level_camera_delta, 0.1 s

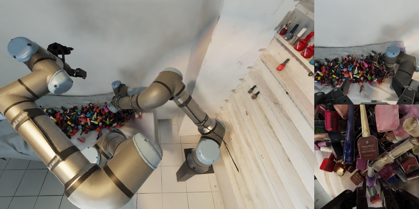R -260 1040 611, 14 95 -28, 55 17 82, 26. L -430 516 532, -5 87 49, 100 3 4, 87. Camera 1145, 0 82 57, 100 0 0

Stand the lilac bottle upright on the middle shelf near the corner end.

R502507497500500500499 L500500500500500500501
